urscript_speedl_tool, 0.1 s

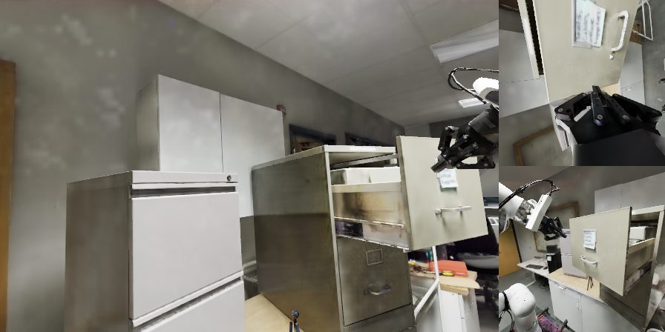R 469 -31 596, -35 55 76, 23 84 -50, 0. Camera 620, 1 -10 100, 100 5 0

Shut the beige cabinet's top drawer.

speedl(in_tool([-0.005, -0.033, 0.059, 0.00, 0.00, 0.00]), a=5)
rq_move(255)
